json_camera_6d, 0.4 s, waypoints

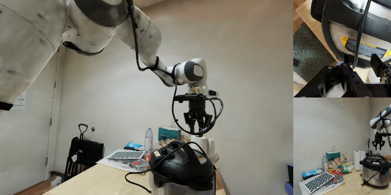R 234 167 554, -5 100 -8, -51 4 86, 41. Camera 484, 4 -100 7
{"arm": {"position": [0.234, 0.167, 0.554], "rotation": [-0.857, -0.080, -0.510, -0.514, 0.044, 0.857], "gripper": 0.041}}

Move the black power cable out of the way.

{"arm": {"position": [0.230, 0.210, 0.552], "rotation": [-0.856, -0.081, -0.510, -0.515, 0.043, 0.856], "gripper": 0.042}}
